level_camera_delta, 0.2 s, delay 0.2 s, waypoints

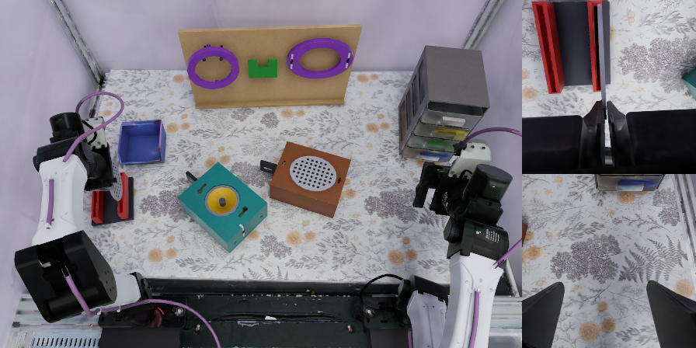R 376 770 398, 12 56 82, 99 1 -14, 79. L -379 823 448, -6 90 43, 98 -2 18, 3. Camera 972, -1 87 50, 100 2 0

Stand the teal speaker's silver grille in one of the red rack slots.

R500500500500500499501 L498504501499500502497
